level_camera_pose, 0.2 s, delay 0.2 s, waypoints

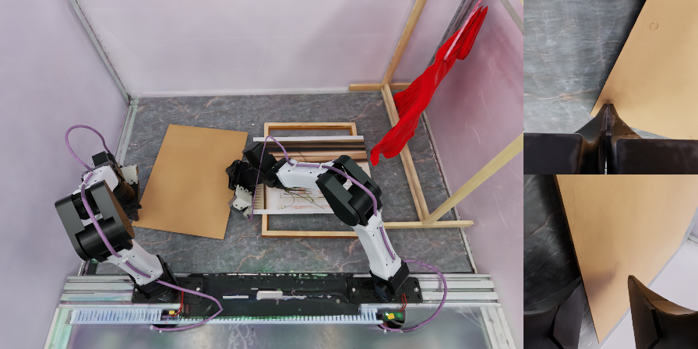R -125 926 532, -73 67 14, -66 -74 10, 42. L -431 934 391, -5 99 11, 98 3 18, 0. Camera 952, -3 87 50, 100 3 0
R469732383427567514434426510042 L392734348495599511598503518000

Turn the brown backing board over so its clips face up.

R467731383426566513435425512042 L393738345495599509598503517000
